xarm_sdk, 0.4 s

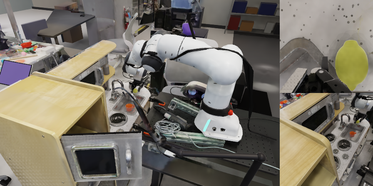R 599 -378 14, 24 -1 -97, -60 -79 -14, 63. Camera 47 764 857, 34 -76 -56, -91 -41 0
arm.set_servo_cartesian([599.1, -377.9, 14.2, -171.7, -11.5, -38.8])
arm.set_gripper_position(608)

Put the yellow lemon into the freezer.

arm.set_servo_cartesian([599.2, -378.6, 14.5, -171.7, -11.6, -38.9])
arm.set_gripper_position(218)
